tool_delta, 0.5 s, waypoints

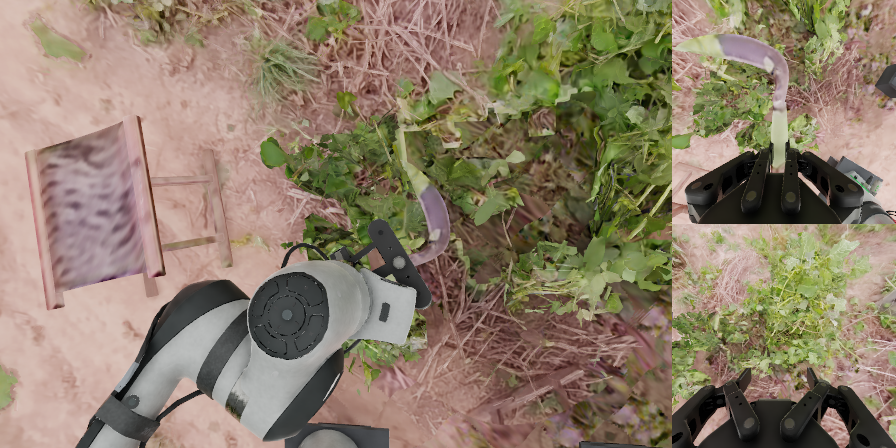R 496 513 -156, 3 88 47, 100 -4 2, 90. L -53 684 -97, 12 99 -7, 52 -12 -84, 20. Camera 1033, -16 99 0, 99 16 0

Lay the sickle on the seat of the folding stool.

L358349418509506443480
